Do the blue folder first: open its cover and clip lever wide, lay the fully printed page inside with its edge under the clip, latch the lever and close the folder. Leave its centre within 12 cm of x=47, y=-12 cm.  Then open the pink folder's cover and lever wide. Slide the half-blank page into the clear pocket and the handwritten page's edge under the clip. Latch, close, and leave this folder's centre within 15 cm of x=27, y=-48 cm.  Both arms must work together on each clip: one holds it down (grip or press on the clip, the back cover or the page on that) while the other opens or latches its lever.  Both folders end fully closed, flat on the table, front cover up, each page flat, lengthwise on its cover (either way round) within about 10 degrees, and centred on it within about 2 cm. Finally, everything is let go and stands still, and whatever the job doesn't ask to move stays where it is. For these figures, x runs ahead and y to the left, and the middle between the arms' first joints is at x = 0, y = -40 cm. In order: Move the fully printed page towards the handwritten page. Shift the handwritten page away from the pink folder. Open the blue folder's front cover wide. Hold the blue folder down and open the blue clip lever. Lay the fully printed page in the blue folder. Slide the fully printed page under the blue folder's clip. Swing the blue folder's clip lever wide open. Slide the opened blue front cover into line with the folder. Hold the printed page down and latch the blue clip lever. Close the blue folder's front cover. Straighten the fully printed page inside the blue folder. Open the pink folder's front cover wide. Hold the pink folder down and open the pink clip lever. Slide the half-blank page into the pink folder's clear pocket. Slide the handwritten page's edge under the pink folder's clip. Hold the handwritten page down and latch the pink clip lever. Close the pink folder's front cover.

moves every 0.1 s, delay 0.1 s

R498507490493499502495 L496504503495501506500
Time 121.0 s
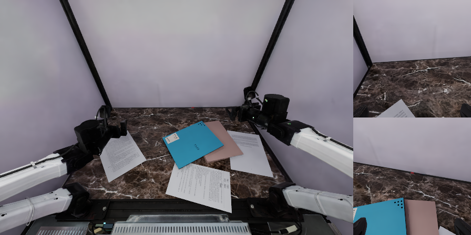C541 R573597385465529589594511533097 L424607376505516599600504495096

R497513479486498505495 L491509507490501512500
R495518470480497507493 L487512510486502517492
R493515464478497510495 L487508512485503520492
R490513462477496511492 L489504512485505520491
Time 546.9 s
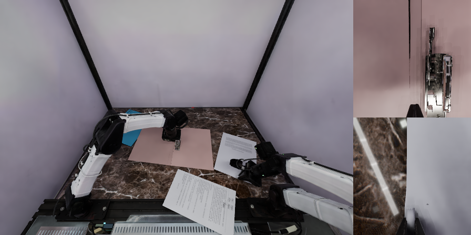C541 R580667329457589513544508590008 L492661385505594533599499487000

hold
hold
hold
hold
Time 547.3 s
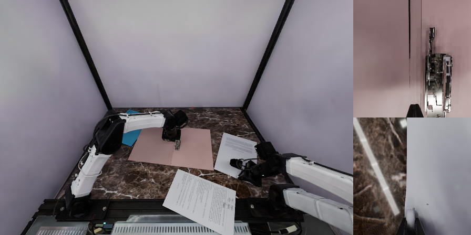C541 R580667329457589513544508589008 L492661385505594533599499487000

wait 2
R502493502
R504487502
R507481503500498500493
R509477505501496501493
R515475507503491501493 L500508500
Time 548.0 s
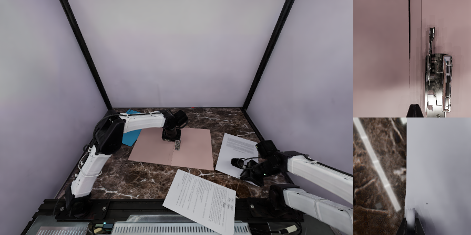C541 R582664328460591511545509589008 L492661385505594533599499487000

R518476507503486502493 L500517501
R518481510503482503493 L500523501
R515484513502479504493 L501525502
R512487519503478505493 L504523502
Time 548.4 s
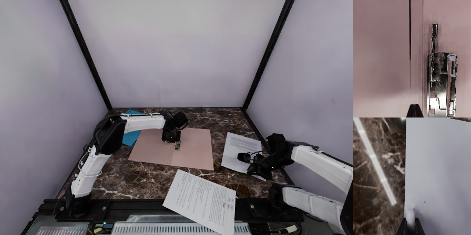C541 R590658332462592509540508591008 L492664385505594533599499487000

R512488524505479505493 L505522502
R512488529507480506493 L507518500
R513489528506482506493 L508513499
R507492520505486506493 L511509499
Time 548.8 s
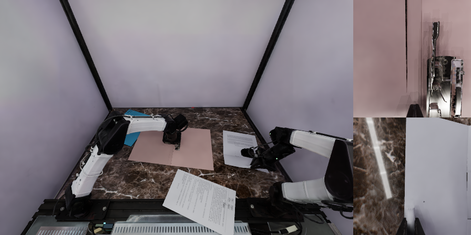C541 R595656339460592501524510597008 L493668386505594533599499487000

R501494512505491506493 L515504500
R495496504505494505493 L519500500
R494496502504497505493 L519501497
R495496503503498505493 L517502495
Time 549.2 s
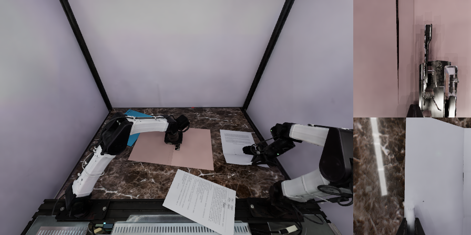C541 R598655342460592499516508598008 L496669387506594534599498488000

R495496503503499505493 L518502494
R495497503503500505493 L510494495
R497497503502500504493 L502486495
R498498502502500503493 L496474496
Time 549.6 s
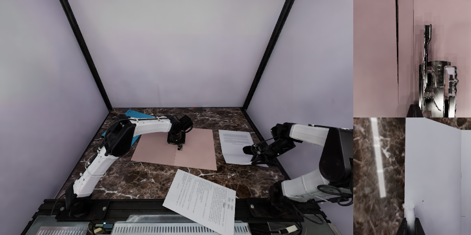C541 R597654342457590500514507599008 L499669386505594534599499487000

R499499502 L494461498
L488451492501503499514
L483443487502506497506
L484449486503507496505
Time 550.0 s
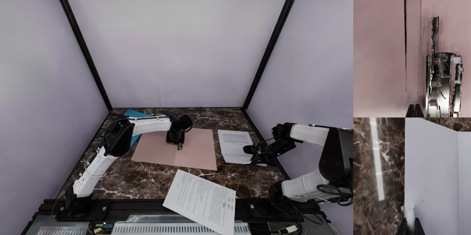C541 R596654343455589501514506599008 L496666384503595532599501487005

L480460480502511496500
L479474476501514497506
L475485471500516498506
L476482471501517496509
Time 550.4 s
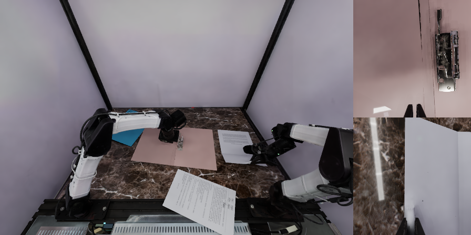C541 R596654343455589501514506599008 L488655377506594533598501479006

L480477473503518493505
L482475474504517492500
L482476474504518492505
L481478474504518493505
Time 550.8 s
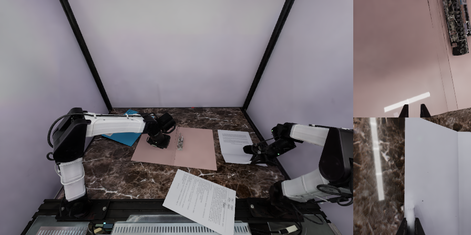C541 R596654343455589501514506599008 L478651367512594532594500465013

L480482473503518494500
L479482473503519495506
L479482472503519495506
L478484473504518495500
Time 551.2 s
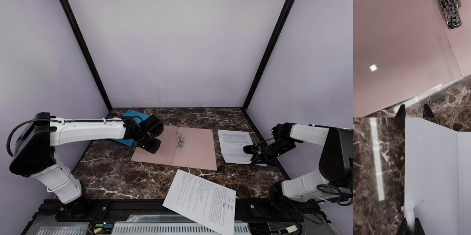C541 R596654343455589501514506599008 L470645358521592533587498451020

L477485471504518495506
L477486471504518496506
L479486473504518496500
L486491480502514498500
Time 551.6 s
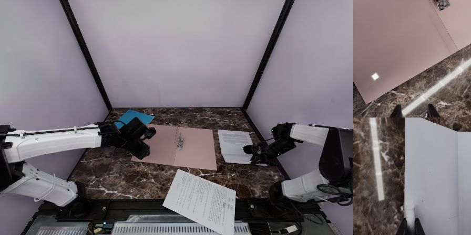C541 R596654343455589501514506599008 L462640349529589534579497439027

L487495481501513499505
L488499482499511501505
L486501481499511501500
L488499483499509501500
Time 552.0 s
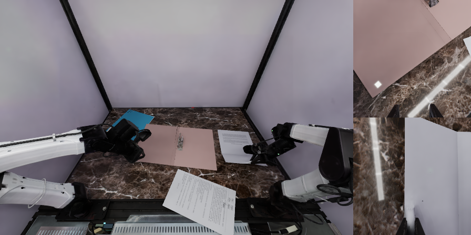C541 R596654343455589501514506599008 L458637344535587535573499431031

L490499485499508500500
L492500487498507501500
L493502487498507501500
L493502488498507501500
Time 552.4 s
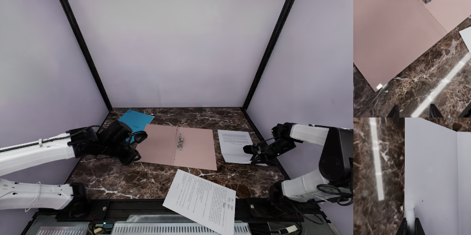C541 R596654343455589501514506599008 L455635341537586535569500427031

L493502488498506501500
L494502489498506500500
L497502492497505500500
L498504493497504501500
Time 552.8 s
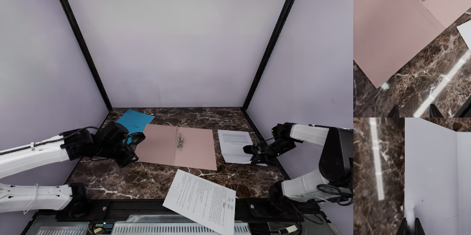C541 R596654343455589501514506599008 L453634339538586535566501425031

L500504495497503501500
L501504495497503501500
L501504496497503500500
L501504496497503500500
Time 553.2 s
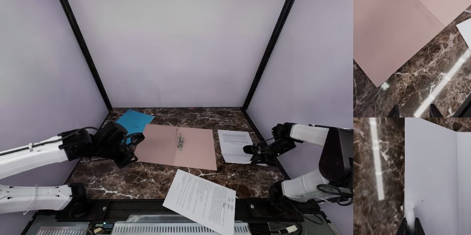C541 R596654343455589501514506599008 L452634338538586534566501425031

L501503496497503500500
L501503497
L500502498
hold
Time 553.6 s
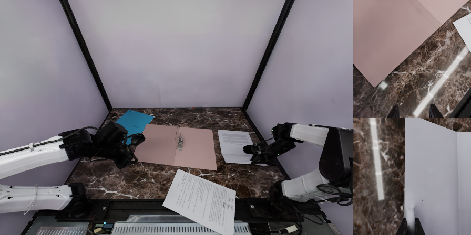C541 R596654343455589501514506599008 L453635337539587531564499423031

hold
hold
hold
R500500514
R500499528
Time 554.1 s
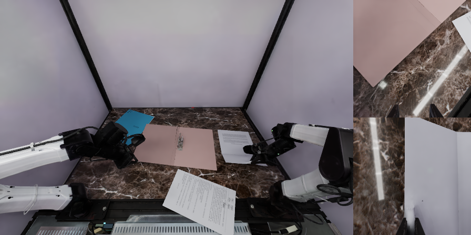C541 R596654343455589501514506599008 L452635337539587530563498423031

R500499541
R498498546
R498498546
R498498545
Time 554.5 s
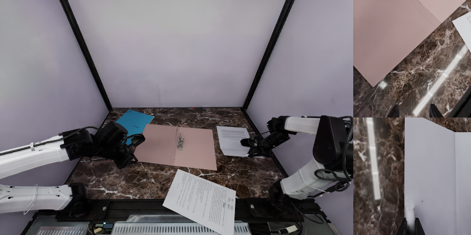C541 R597654355456590500513506599008 L452635337539587530563498423031

R498498545
R498499544
R499499544
R500499542
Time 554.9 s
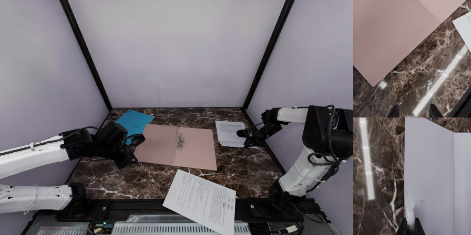C541 R598654370456590501513505599008 L452635337539587530563498423031

R501500541
R500500539
R498500537497501501493
R496500537497501501493
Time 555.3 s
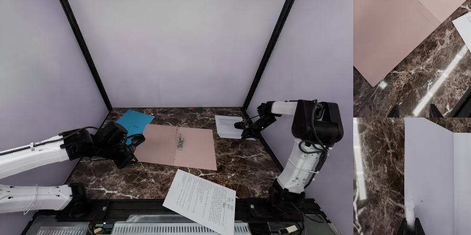C541 R600654386457590503514503599008 L452635337539587530563498423031

R481499527496500501493
R466499518496500502493
R468500505496500502493
R463499501496501501493
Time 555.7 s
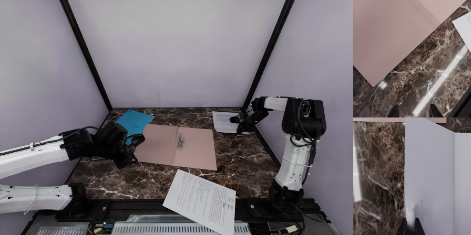C541 R595654396457590503513503599008 L452635337539587530563498423031

R463499502497502501493
R469499503498503501493
R463499505
R460499507
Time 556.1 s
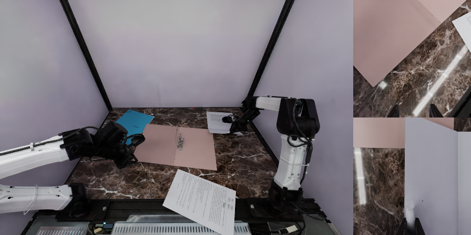C541 R584654396456590499513507599008 L452635337539587530563498423031

R468499508
R464499509
R462500510
R469500509
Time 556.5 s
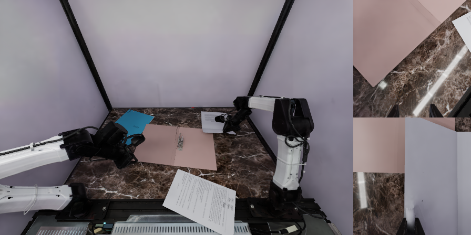C541 R574654397456590499513508599008 L452635337539587530563498423031

R462500508
R461500508
R466500509
R461500509
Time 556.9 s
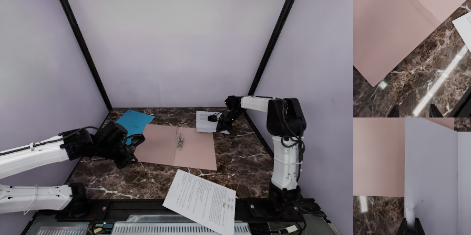C541 R563654398456590498513508599008 L452635337539587530563498423031

R460500508
R466499509
R462499509
R460500508
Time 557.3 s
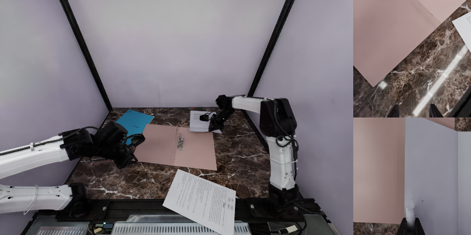C541 R551654400457590498513508599008 L452635337539587530563498423031

R465500508
R461500506
R459500506
R465499507
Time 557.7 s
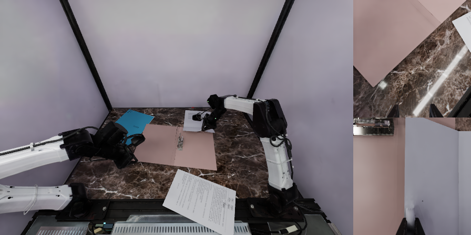C541 R540654401457590499513508599008 L452635337539587530563498423031

R461500504
R460500502501503500493
R468500502501503500493
R464500500501503499493
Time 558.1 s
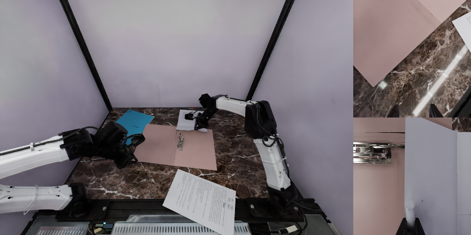C541 R528654403457590500514506599008 L452635337539587530563498423031

R462500501501503499493
R468500503502504500493
R464501500501503500493
R463503497500504499493
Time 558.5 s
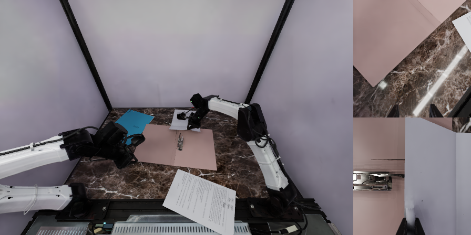C541 R517654403457590502515505599008 L452635337539587530563498423031

R468501502502503500493
R465502498504503499493
R466503495506504498493
R461502498511505498493
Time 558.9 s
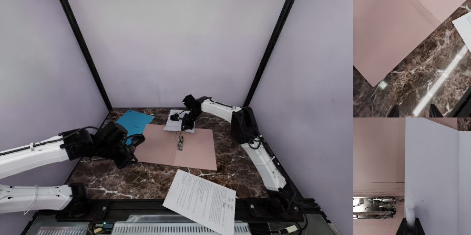C541 R507655402458591504516503599008 L452635337539587530563498423031

R457502499515505498493
R468501502513504499493
R471501505514504499493
R477502508513505499493
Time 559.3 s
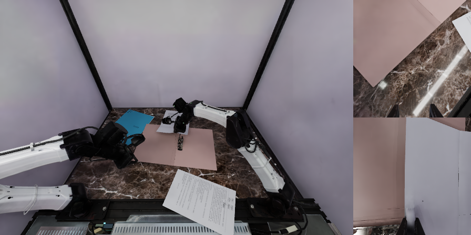C541 R496655398461591513517493598008 L452635337539587530563498423031

R477504509513505499493
R482503509511504500493
R480500506510503501493
R481496506510503502493
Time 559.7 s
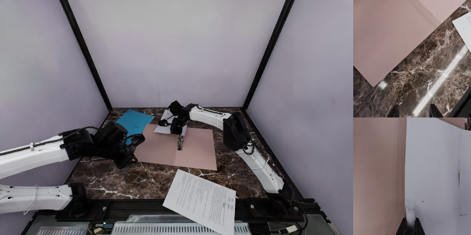C541 R492658399464591521519485597008 L452635337539587530563498423031

R482494507510503502493
R482495506509502502493
R482497506509502502493
R482496506508502502493
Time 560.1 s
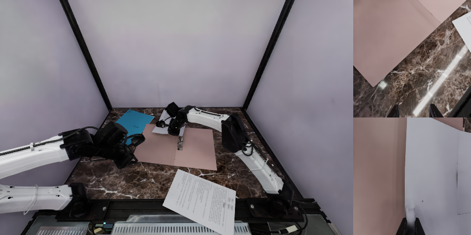C541 R489658398465590526519479596008 L452635337539587530563498423031

R482495506509502503493
R484494506508502503493
R488493506506502503493
R491494506505502503493
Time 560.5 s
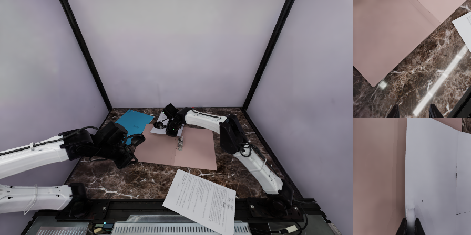C541 R486658398466589530519475595008 L452635337539587530563498423031

R492495506504502503493
R493495505504501503493
R493495505504501503493
R493496504504501502493
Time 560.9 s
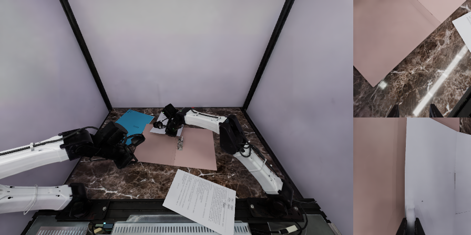C541 R485658399465588532520474594008 L452635337539587530563498423031

R495497502
R497499500
hold
hold
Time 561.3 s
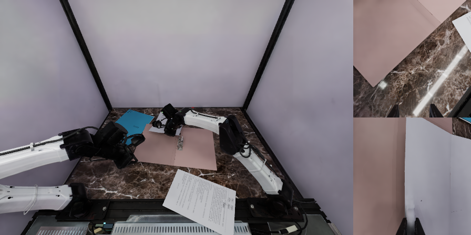C541 R483657399464587535521472593008 L452635337539587530563498423031

R502501500
R502502500
R502501500
R502502500
R502502500
R502502500
R502502500
R501502500
R502502500
R502501500
R501501500
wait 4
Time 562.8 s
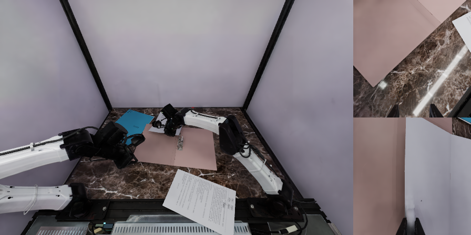C541 R483657399464587535521471593008 L452635337539587530563498423031

hold
hold
R499498500
R499498501
